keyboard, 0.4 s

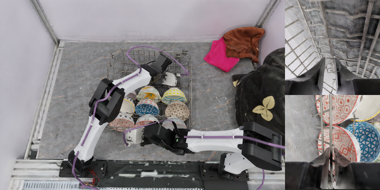R -3 888 308, -61 64 47, 8 -54 84, 11. L 30 923 631, 14 81 57, -20 58 -79, 18. Camera 978, -2 88 48, 100 2 0

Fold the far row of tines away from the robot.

R> x11 L> f3 w1 x18
